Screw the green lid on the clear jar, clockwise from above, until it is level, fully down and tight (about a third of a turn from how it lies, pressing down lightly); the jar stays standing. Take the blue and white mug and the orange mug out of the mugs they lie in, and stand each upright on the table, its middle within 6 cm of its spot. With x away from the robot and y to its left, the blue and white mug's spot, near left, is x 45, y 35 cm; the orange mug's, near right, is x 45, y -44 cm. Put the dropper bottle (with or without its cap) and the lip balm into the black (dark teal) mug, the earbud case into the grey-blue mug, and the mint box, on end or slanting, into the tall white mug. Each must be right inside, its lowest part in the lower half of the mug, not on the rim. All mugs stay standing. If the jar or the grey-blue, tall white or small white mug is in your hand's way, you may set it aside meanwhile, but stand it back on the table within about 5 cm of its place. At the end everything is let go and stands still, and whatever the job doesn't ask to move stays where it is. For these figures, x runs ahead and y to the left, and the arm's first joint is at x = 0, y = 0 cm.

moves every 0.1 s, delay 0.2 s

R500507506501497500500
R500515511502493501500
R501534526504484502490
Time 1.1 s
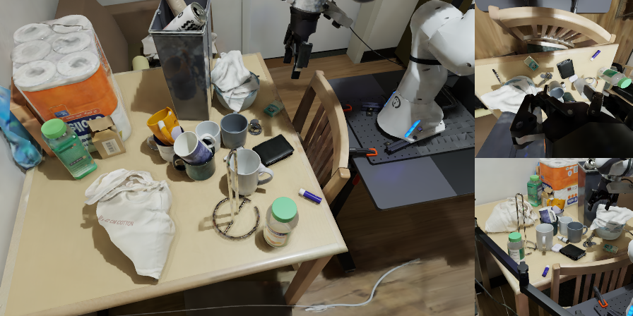C554 R535642419487597481512482402087e656540436

R501550539505476504490
R501565549507470505485
R501572554508467505493
R501575554509466505488
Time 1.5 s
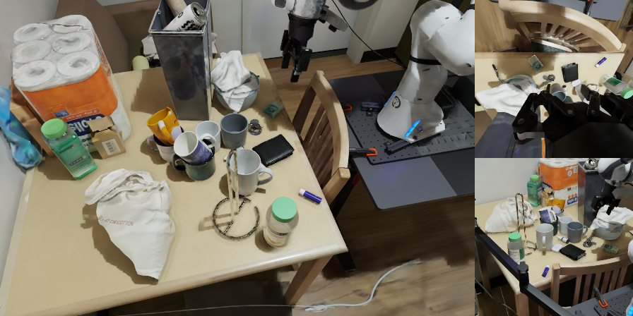C554 R535650425487597481527485405076e652540437

R500575554510465505493
R499571545509469504488
R497567537507475503493
R496561526506482502495
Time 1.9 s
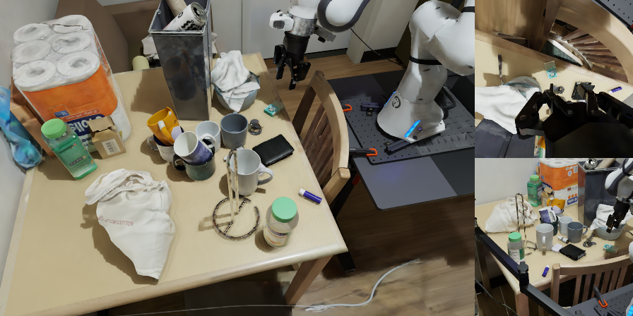C554 R537672442488598484557494418063e638539438

R495556520505487502500
R492545514504491501500
R491535511504494501500
R490521508503496501500
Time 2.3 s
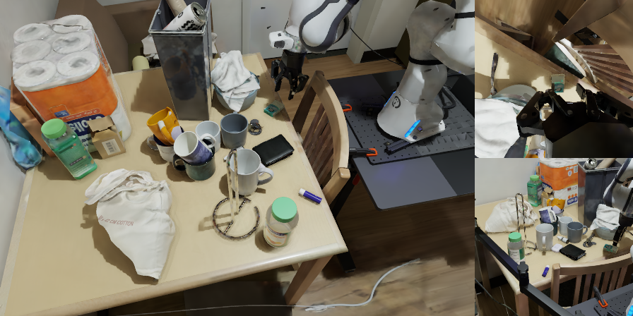C554 R539690448489598485570497429057e619541433

R490510505502497501500
R491503504
R492499503
R494498502
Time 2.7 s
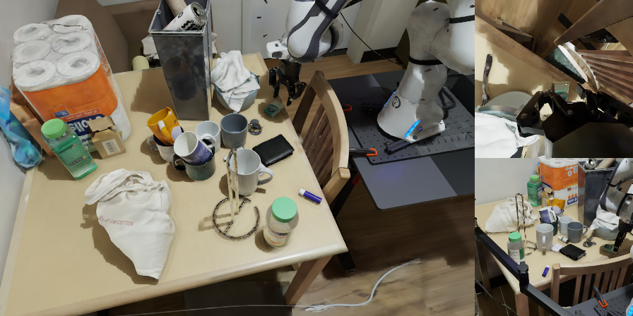C554 R539697450490599487573498431057e609544429

R495498501
R496498501
R497499501
R498499502
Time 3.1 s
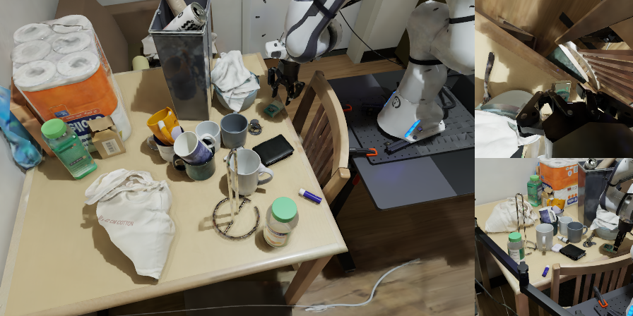C554 R537697450489599487573499432057e608544429

hold
hold
hold
hold
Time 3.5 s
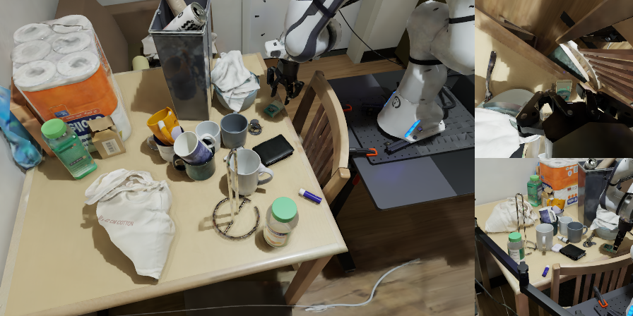C554 R537697451489599487573500432057e608544429

hold
R500506500
R500511500500499500500
R500516500
R499519501
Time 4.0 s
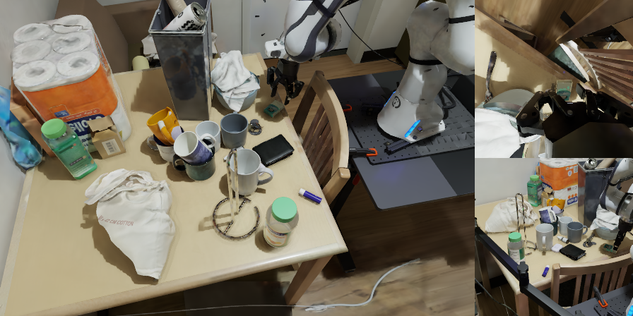C554 R537697451488598487573500432057e607544429

R499514502
R498509502
R498504502
R498501501
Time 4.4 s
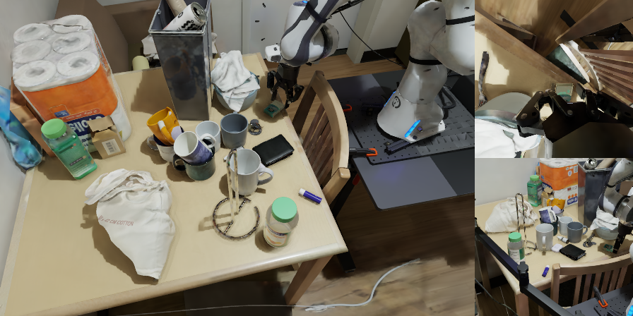C554 R537701450489598487574499433057e603546427

hold
hold
R499500501500500500460
R499500501500500500460
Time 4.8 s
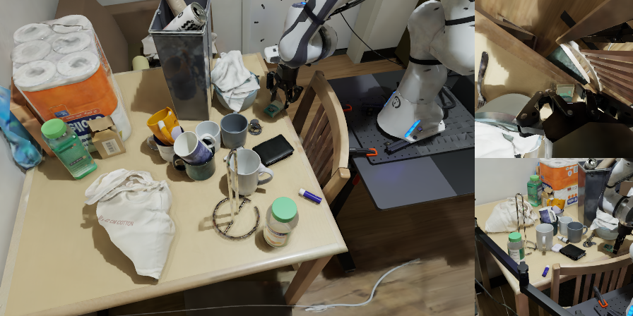C554 R537702451489599487574500433057e602547427

R500500500500500500460
R500501500500500500460
R501501500500500500460
R501501500500500500460
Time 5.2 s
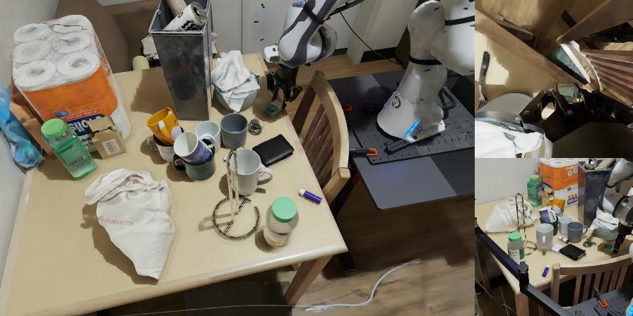C554 R536702451489599487574500433042e602547427

R501501500500500500460
hold
hold
hold
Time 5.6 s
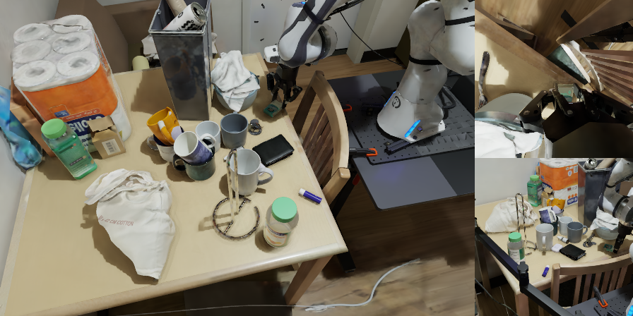C554 R536702451488598487574500433042e602547427

hold
R500492499
R500483497501502499490
R498472488501507498490
R496461478500514498490
R493454456500525497490
R494452439499535496490
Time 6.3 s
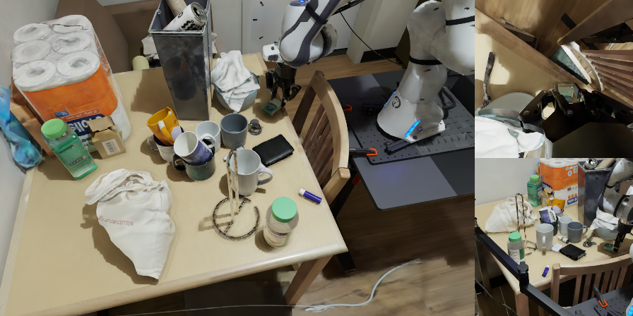C554 R535699451490599490572500431042e604546427

R494450424499545494490
R494451419499549493490e546487512
R497457430499545493490e538490510
R494455424501549492490e531492505
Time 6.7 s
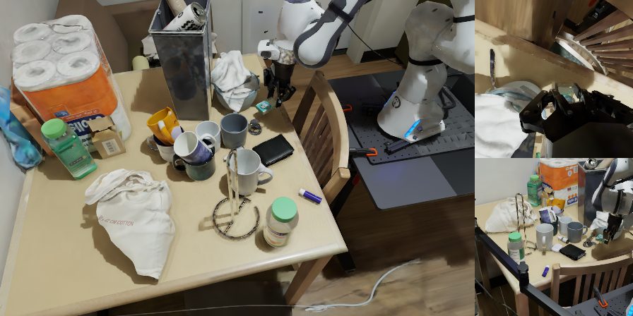C554 R530689440490599494553500415042e613542428

R495461440501540493490
R491458435502544492490
R488458430503541492490
R486460426503538493490
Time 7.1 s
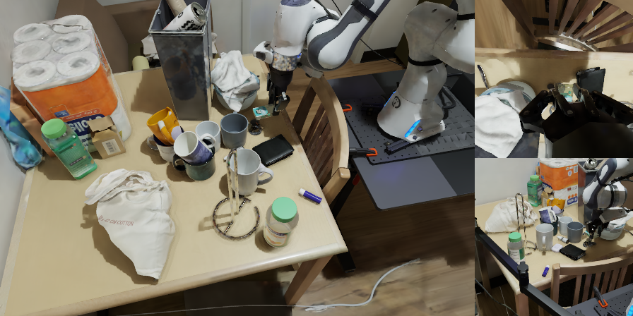C554 R526680421493600495519497402042e619540428

R484466424504528494490
R483472424504521495490
R480479426503515491490
R477483427501513488490
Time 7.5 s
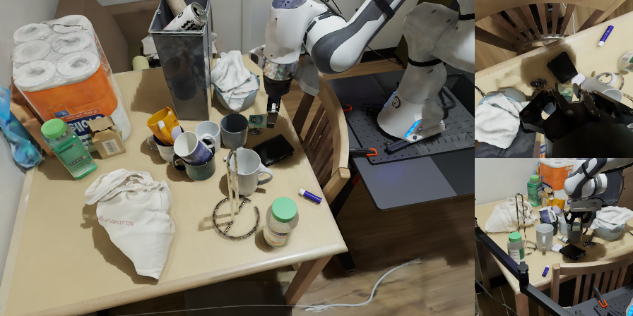C554 R521668396497600496485495401042e620540424

R474485437495515477490
R471486446490518468490
R470487463486521460490
R468489477483521456490
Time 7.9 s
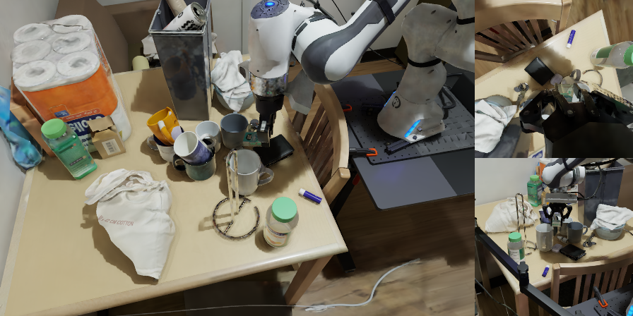C554 R516661373510599490471494404042e611544416

R469491487483520456490
R470493491483518457490
R476495493487514466490
R482496493492510473490
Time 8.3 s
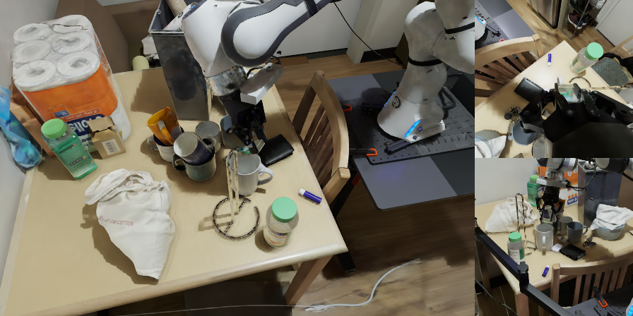C554 R509656365543583464448491415042e591556411

R491496494499505482490
R497494494503502489490
R501492496505501493490
R504491498505501495490
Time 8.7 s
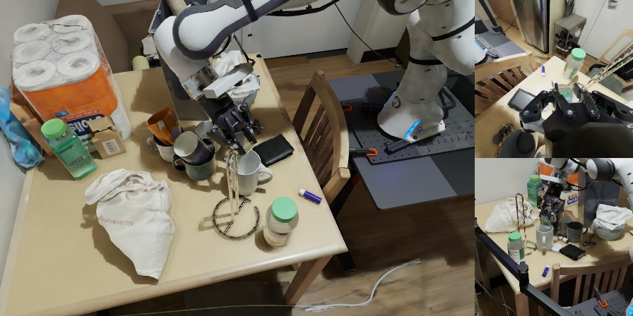C554 R503657364556565449438492422042e576570413

R505492501505501495490
R506494502505501495490
R505496503505501496490
R503500503504500498490
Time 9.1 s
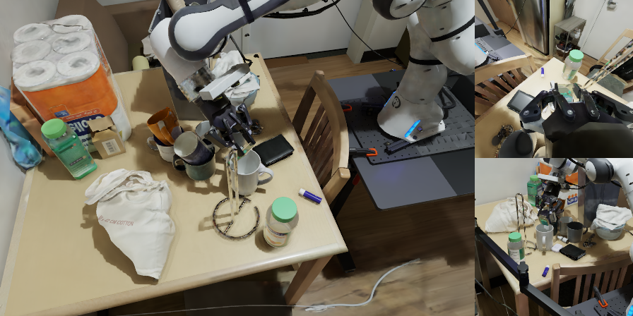C554 R503655362558564449437495422042e575571413

R502502504503500499490
R501503504
R501503503
R501502503
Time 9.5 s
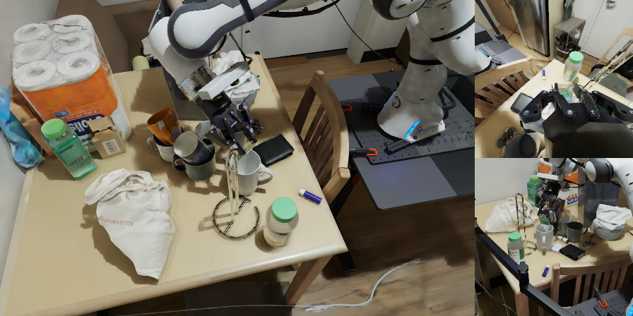C554 R504654362559563450436498423042e575572412

hold
hold
hold
hold
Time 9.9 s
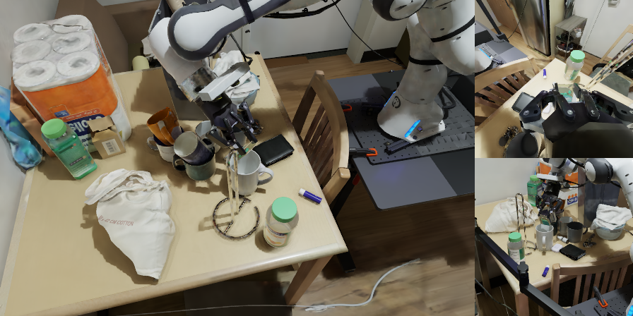C554 R504655363559564451437499423042e574572412

hold
R500508500
R500515500
R500528501
R500539501
R499541501
R500540500
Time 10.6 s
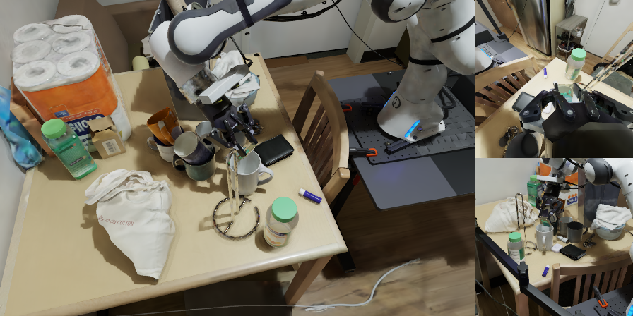C554 R504658363560563451437501423042e574573412

R500532499
R500526498
R500516498498500502490
R500509497498500502490
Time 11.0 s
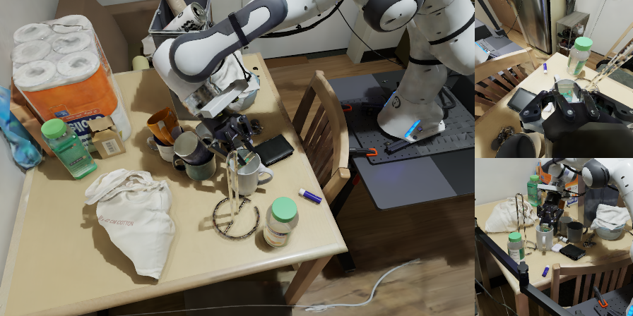C554 R504669364561563452437502422042e571577411

R499505497498500502490
R499503497498501503490
R499503497498501503514
R499503497498501503500
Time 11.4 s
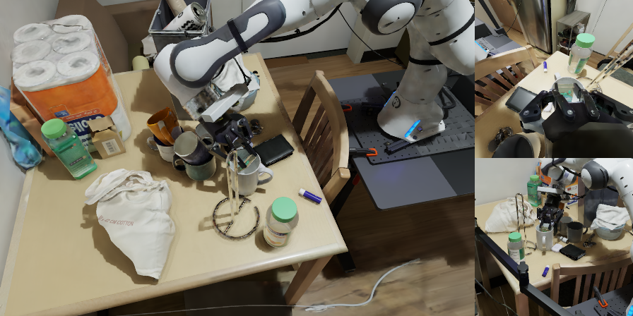C554 R504671364561563452437502422042e570578410

R501502497
R502500498498500501496
R502499499498501500490
R502499500499501500491
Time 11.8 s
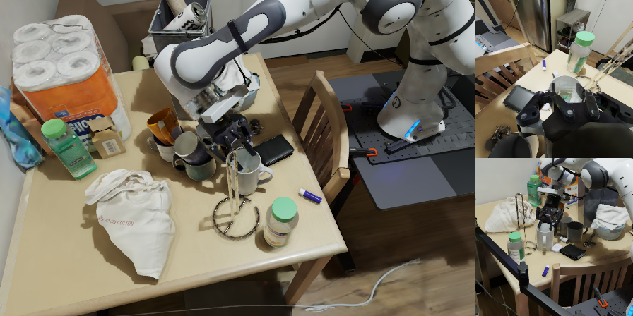C554 R503672364560564452437500422056e571578410

R502498500
R501496499
R500496499
R500497499
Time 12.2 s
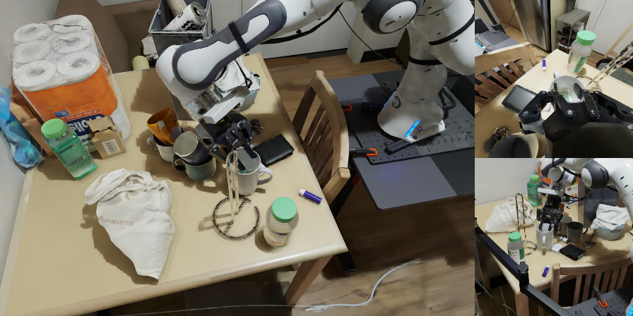C554 R504673364559564452437500422046e571578410

R499498499
hold
hold
hold
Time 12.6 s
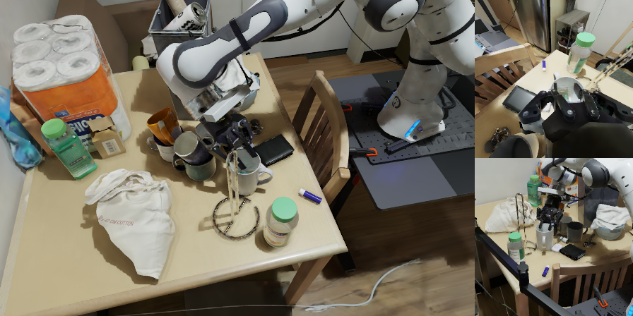C554 R504672364559564451437499422046e571577411

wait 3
R499495500500500499490
R499490500500500499490
R501479501500498501493
R503469502500496503500
R510469507500486512500
R518474512501477521500
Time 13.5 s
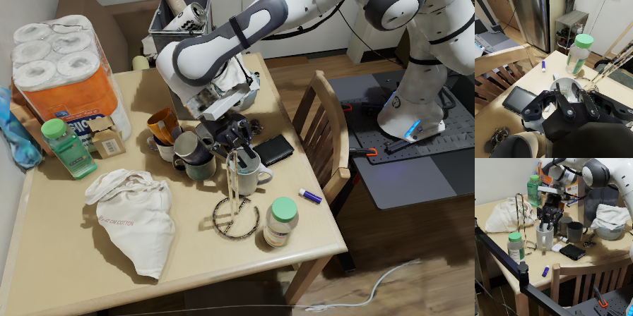C554 R504670363559564450437498422036e572575411

R530488520502465533500
R538498523502458541500
R544513526502453545506
R548524530501451547506
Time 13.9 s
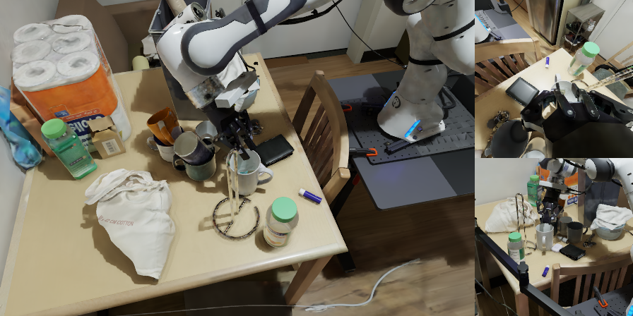C554 R506663365552576461457485411036e580566410

R539534535501450548513
R531541540501449547508
R520547540502451545513
R507547537502452543507
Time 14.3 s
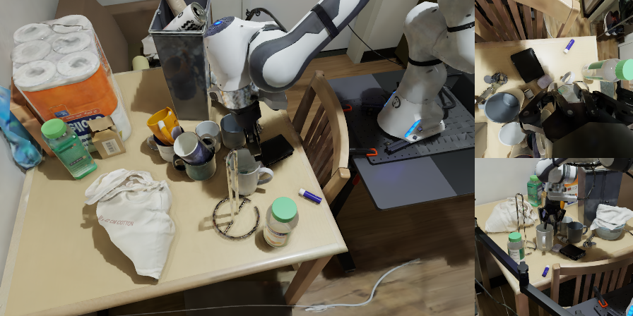C554 R512671370522596481511478403048e598551411

R500500500500500500505
R500500500500500500500
R499493497500502498500
R496492497
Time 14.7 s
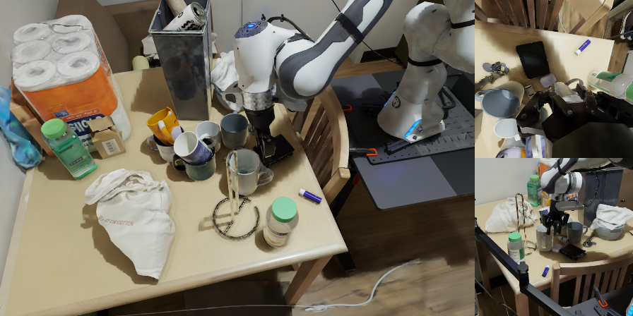C554 R516674373513597482524479405058e604547413

R496492497
R496493497
R496493497
R496493497
R497494498
R498496499
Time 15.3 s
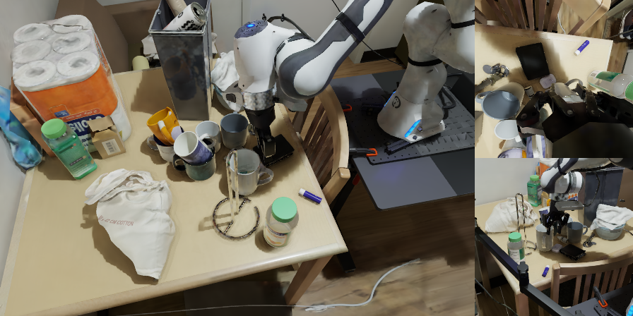C554 R516674372514597482523479405058e605547413

R499498500
hold
hold
hold
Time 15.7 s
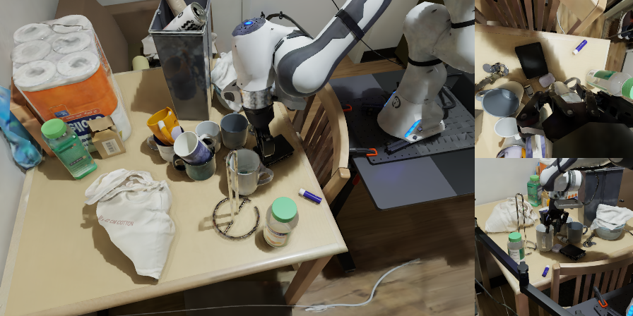C554 R516672371514597481522479405058e605547413

R500501501
R500502507501495505500
R501502512501490510500
R502503521501481518500
R506503529502474524500
R510502533503470527500
R513500534503469528500
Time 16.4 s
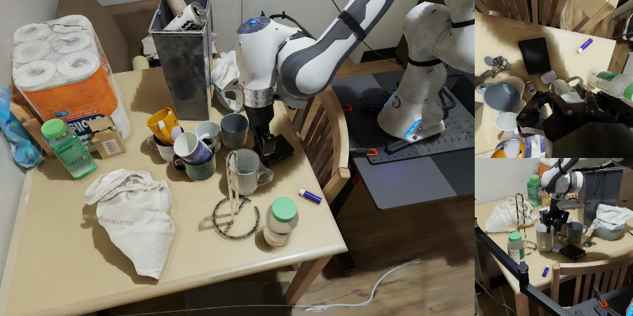C554 R514673374507598482532481407058e606546414

R512505527503474524509
R510512521503478519509
R505525511502485513515
R499536502501490508508
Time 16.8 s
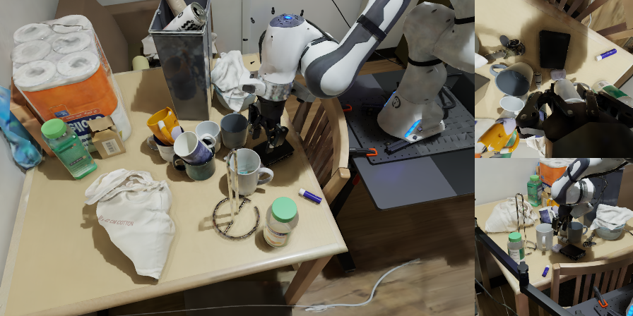C554 R516675382488598484558493419064e612543418

R493545496501494505506
R488553494502496504500
R486548495502497503500
R485541496502497503500
